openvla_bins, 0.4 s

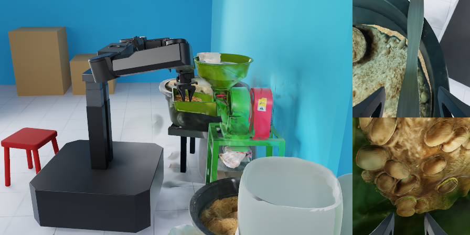R 52 -85 1817, 7 95 30, 94 -17 30, 29. L -8 -286 2209, 19 96 -22, -94 12 -31, 54. Camera 1181, 0 -94 -34

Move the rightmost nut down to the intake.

126 130 129 129 128 129 77 128 128 128 128 128 128 141
